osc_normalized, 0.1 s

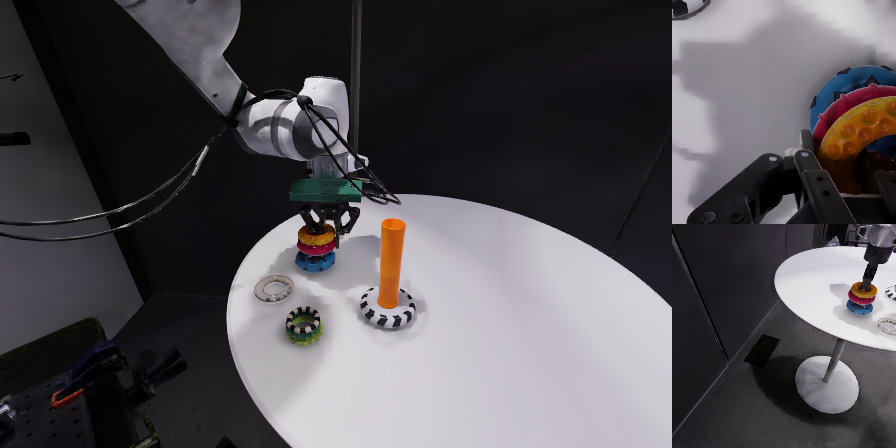R 646 15 59, 0 -2 -100, -61 79 -2, 29. Camera 252 -417 428, 60 64 -48, 72 -69 -2

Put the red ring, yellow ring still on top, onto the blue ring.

[-0.001, 0.000, -0.015, 0.002, -0.002, 0.008, 1.00]
